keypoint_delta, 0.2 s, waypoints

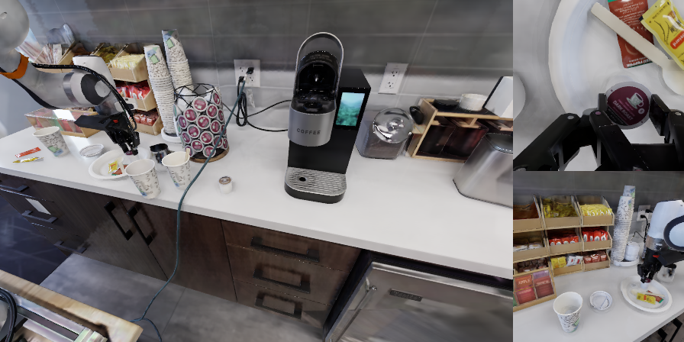R -524 442 720, 0 100 0, -95 0 31, 44. Camera 495, -2 61 79, 100 3 0

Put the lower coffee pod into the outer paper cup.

R502456494495499501504500498
